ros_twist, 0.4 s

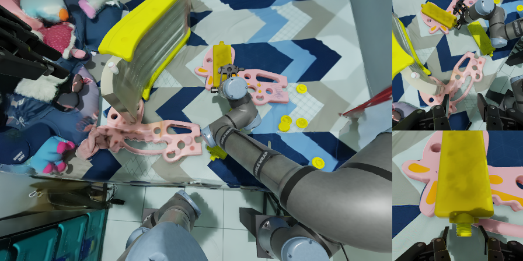R 662 -22 68, 50 2 -87, 4 -100 0, 48. L 406 352 564, 16 -26 -95, -83 -55 1, 48. Camera 208 76 810, 30 4 -95, 5 -100 -3

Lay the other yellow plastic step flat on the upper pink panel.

right_twist: {linear: {x: -0.010, y: -0.001, z: 0.096}, angular: {x: 0.00, y: 0.00, z: 0.00}}
right_gripper: {position: 0.048}
left_twist: {linear: {x: 0.000, y: 0.000, z: 0.000}, angular: {x: 0.00, y: 0.00, z: 0.00}}
left_gripper: {position: 0.048}
